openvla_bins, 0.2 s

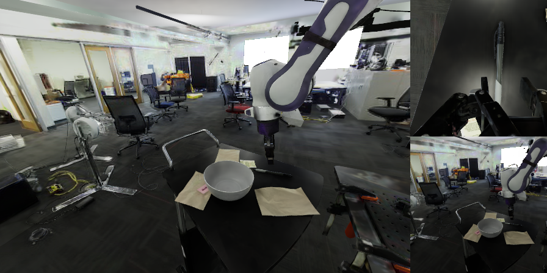R 254 84 625, 23 90 36, -35 42 -84, 44. Camera 420, -5 -91 -42

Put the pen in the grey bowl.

129 131 129 128 128 128 128
